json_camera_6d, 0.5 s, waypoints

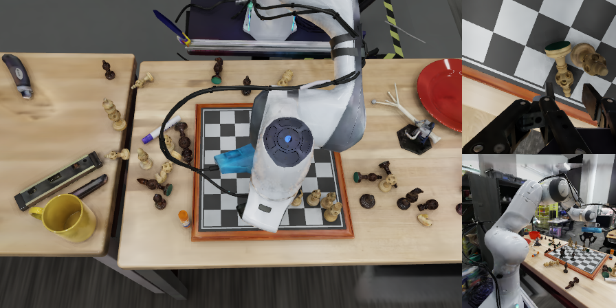R 75 129 809, -2 43 90, 92 -35 18, 33. Camera 844, 1 -45 -89
{"arm": {"position": [0.075, 0.129, 0.809], "rotation": [-0.396, -0.832, 0.389, 0.918, -0.351, 0.183], "gripper": 0.033}}

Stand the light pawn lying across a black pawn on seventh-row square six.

{"arm": {"position": [0.074, 0.141, 0.838], "rotation": [-0.384, -0.826, 0.412, 0.923, -0.341, 0.178], "gripper": 0.033}}
